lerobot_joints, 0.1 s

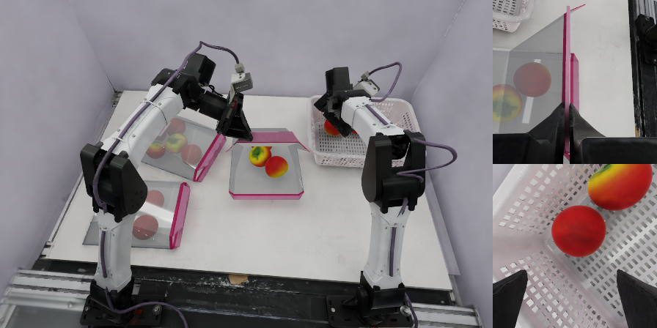R joints 6 124 105 -32 25 52, 553 -291 113, 59 -36 -72, -72 -63 -28, 90. L joints -24 125 127 -62 61 36, 378 -16 242, -15 -90 -41, -94 0 33, 3. Camera -129 -27 838, 57 3 -82, 1 -100 -3
{"right_j1.pos": 6.3, "right_j2.pos": 124.2, "right_j3.pos": 104.7, "right_j4.pos": -32.1, "right_j5.pos": 25.2, "right_j6.pos": 51.8, "right_grip.pos": 99, "left_j1.pos": -23.7, "left_j2.pos": 124.6, "left_j3.pos": 126.8, "left_j4.pos": -62.2, "left_j5.pos": 61.4, "left_j6.pos": 35.6, "left_grip.pos": 4}

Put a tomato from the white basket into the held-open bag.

{"right_j1.pos": 5.0, "right_j2.pos": 127.4, "right_j3.pos": 105.6, "right_j4.pos": -29.2, "right_j5.pos": 24.1, "right_j6.pos": 50.5, "right_grip.pos": 99, "left_j1.pos": -23.7, "left_j2.pos": 124.6, "left_j3.pos": 126.8, "left_j4.pos": -62.2, "left_j5.pos": 61.4, "left_j6.pos": 35.6, "left_grip.pos": 0}
